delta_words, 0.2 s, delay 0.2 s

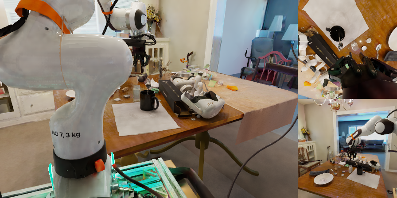R -55 219 1047, -1 100 3, -91 -2 41, 37. Camera 416, 0 35 94, 100 -1 0

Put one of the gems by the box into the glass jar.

R right 43 up 3 near 59 tipaway 3 cw 5 tipright 3 close 1
